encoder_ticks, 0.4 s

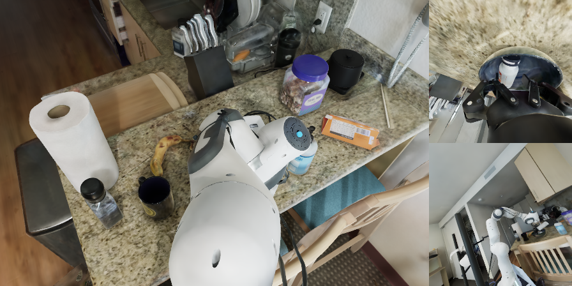R joints 3 6 -14 -125 45 139 -109, 609 -40 54, 34 37 -86, -88 46 -15, 66. Camera 127 -25 788, 61 2 -79, 3 -100 0
2085,2114,1887,631,2559,3626,811,66

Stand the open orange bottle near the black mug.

2091,2137,1898,635,2578,3662,800,66
